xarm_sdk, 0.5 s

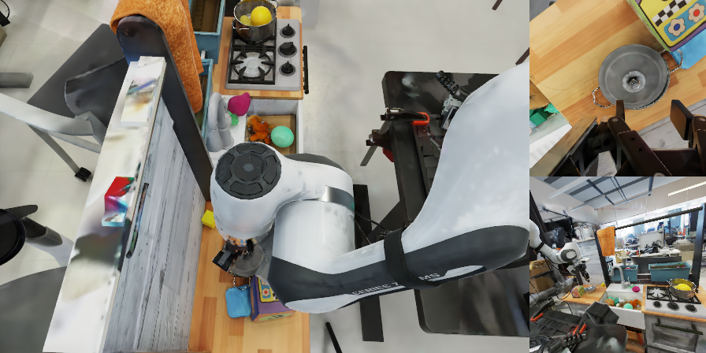R 660 190 117, 9 -3 -100, 48 88 2, 51. Camera 600 366 775, 4 -45 -89, -100 -7 0
arm.set_servo_cartesian([660.2, 189.5, 117.0, 179.1, 5.1, 151.1])
arm.set_gripper_position(486)

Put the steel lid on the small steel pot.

arm.set_servo_cartesian([620.6, 185.6, 179.2, 180.3, 4.0, 151.4])
arm.set_gripper_position(578)
